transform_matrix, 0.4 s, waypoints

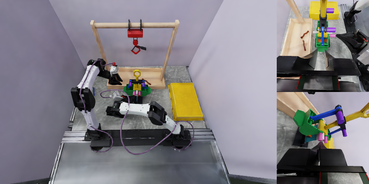R 251 38 197, 95 -27 -16, -2 -55 83, 0. L 351 131 252, -7 -91 -40, -100 6 3, 28. Camera -184 0 968, 53 -1 -85, -1 -100 0
right matrix: 0.312 -0.022 0.950 0.251 0.787 -0.554 -0.271 0.038 0.533 0.832 -0.155 0.197; gripper: 0.000
left matrix: -0.002 -0.998 -0.068 0.351 -0.404 0.063 -0.913 0.131 0.915 0.026 -0.403 0.252; gripper: 0.028

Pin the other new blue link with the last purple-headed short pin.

right matrix: 0.306 -0.031 0.951 0.262 0.773 -0.575 -0.267 0.038 0.556 0.817 -0.153 0.195
left matrix: -0.003 -0.998 -0.068 0.351 -0.404 0.063 -0.912 0.130 0.915 0.024 -0.404 0.252; gripper: 0.029
